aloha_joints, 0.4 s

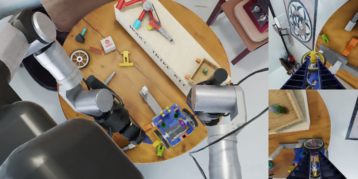R joints -58 -21 56 -61 -53 78 -37, 388 -97 175, 3 -2 -100, -11 -99 2, 19. L joints -42 37 -97 -91 153 -14 -55, 214 -54 137, 15 -71 -69, 6 70 -71, 25. Camera 166 -33 1312, 11 12 -99, 74 -67 0
[-0.733, 0.638, -1.693, -1.593, 2.662, -0.251, -0.968, 0.24, -1.015, -0.373, 0.985, -1.068, -0.917, 1.364, -0.639, 0.19]

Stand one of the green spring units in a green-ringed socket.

[-0.715, 0.781, -1.662, -1.683, 2.635, -0.192, -0.964, 0.23, -1.017, -0.401, 0.998, -1.163, -0.873, 1.350, -0.633, 0.19]
